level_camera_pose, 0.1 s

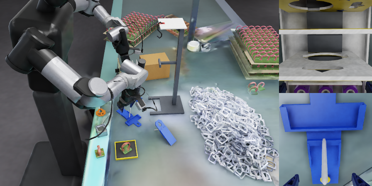R -78 908 981, -12 98 13, -74 -1 -67, 62. L -83 904 1352, 22 97 6, 21 1 -98, 92. Camera 962, -1 63 78, 100 1 0
R481727495488598513426499433062 L479726588522597506521501402092

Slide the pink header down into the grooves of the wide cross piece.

R481727495488598513426499433061 L479727588522597506521501402079
